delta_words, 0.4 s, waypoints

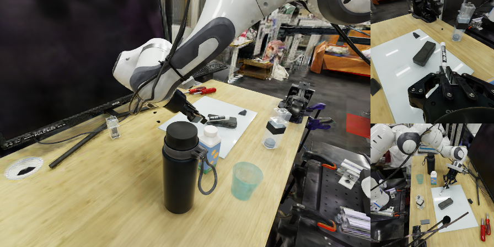R 82 365 583, 77 61 19, 25 -1 -97, 14. Camera 448, 3 55 83, 100 -5 0

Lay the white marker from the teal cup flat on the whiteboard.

R left 6 down 63 away 9 tipaway 1 close 13
